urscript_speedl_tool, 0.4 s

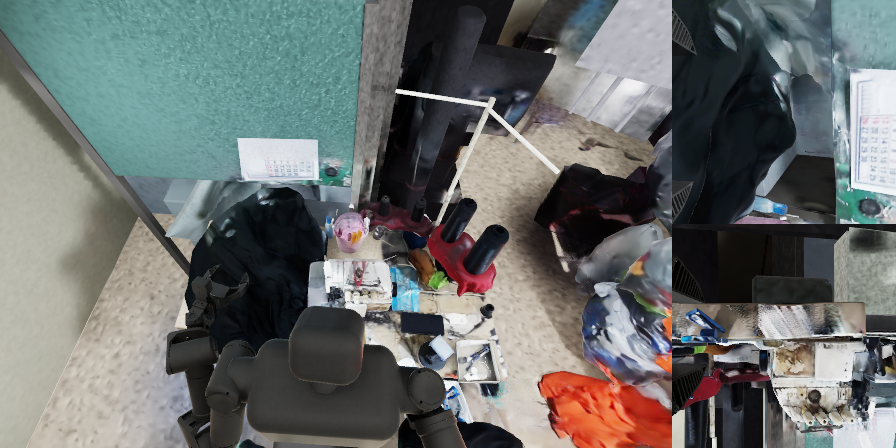R 292 1235 174, -21 3 98, 0 -100 3, 50. L -335 1044 522, 30 26 92, 95 0 -31, 94. Camera 1232, 1 83 56, 100 -1 0

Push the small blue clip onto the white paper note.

speedl(in_tool([-0.001, -0.005, 0.008, -0.06, 0.01, -0.01]), a=5) # right
rq_move(122) # right
speedl(in_tool([0.000, 0.000, 0.000, 0.00, 0.00, 0.00]), a=5) # left
rq_move(0) # left
